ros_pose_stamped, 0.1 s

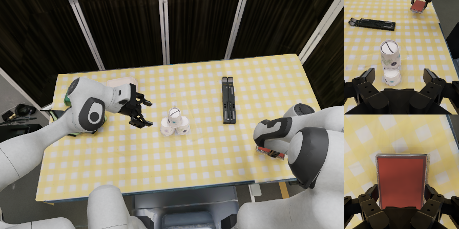R 343 -386 58, -1 0 -100, -92 38 1, 75. L 438 150 223, 3 -70 -71, -100 -5 0, 85. Camera -45 49 1121, 47 1 -88, -2 -100 -2
right_pose: {position: {x: 0.3434, y: -0.3858, z: 0.0585}, orientation: {x: 0.555, y: -0.832, z: -0.001, w: 0.003}}
right_gripper: {position: 0.0752}
left_pose: {position: {x: 0.4383, y: 0.1504, z: 0.2231}, orientation: {x: 0.670, y: -0.637, z: 0.276, w: 0.263}}
left_gripper: {position: 0.0848}

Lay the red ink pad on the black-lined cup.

right_pose: {position: {x: 0.3576, y: -0.3417, z: 0.0819}, orientation: {x: 0.536, y: -0.844, z: 0.000, w: 0.000}}
right_gripper: {position: 0.0500}
left_pose: {position: {x: 0.4381, y: 0.1504, z: 0.2230}, orientation: {x: 0.670, y: -0.637, z: 0.275, w: 0.263}}
left_gripper: {position: 0.0850}
